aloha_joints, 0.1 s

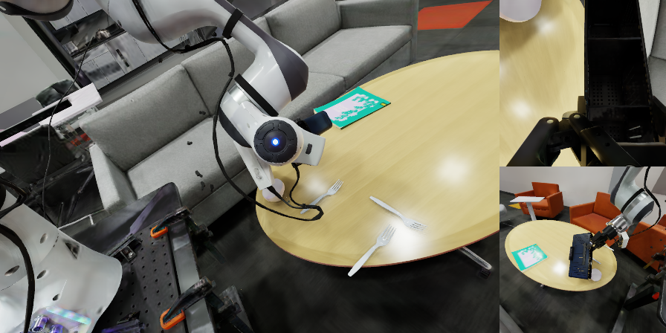R joints 43 52 -38 -125 123 109 -76, 545 179 190, 33 73 -59, 4 62 79, 62. Camera 321 -388 618, 13 79 -60, 85 -40 -33
[0.759, 0.909, -0.655, -2.188, 2.140, 1.899, -1.334, 0.70]

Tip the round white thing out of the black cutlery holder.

[0.821, 0.884, -0.698, -2.087, 1.905, 2.044, -0.924, 0.25]
